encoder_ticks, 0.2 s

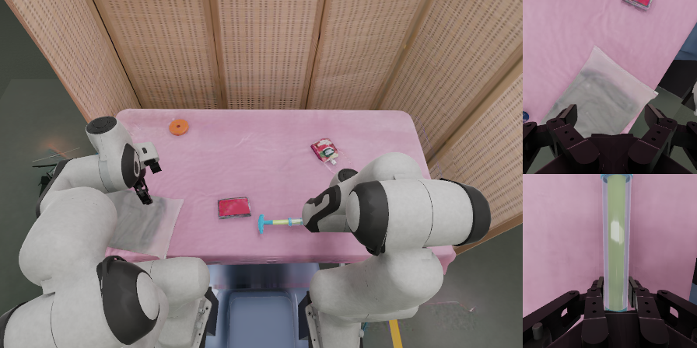R joints -1 -2 3 -172 0 170 42, 311 -242 45, 1 0 -100, -100 -7 -1, 26. L joints 10 -34 14 -160 9 126 31, 306 385 231, -1 -1 -100, -87 -50 2, 85. Camera -147 2 1131, 51 1 -86, 4 -100 2
2034,2025,2078,93,2051,3986,2526,26,2163,1657,2207,222,2155,3479,2404,85

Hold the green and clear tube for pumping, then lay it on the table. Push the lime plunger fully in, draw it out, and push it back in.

2029,2092,2075,109,2054,4030,2520,0,2211,1618,2233,210,2186,3460,2427,85
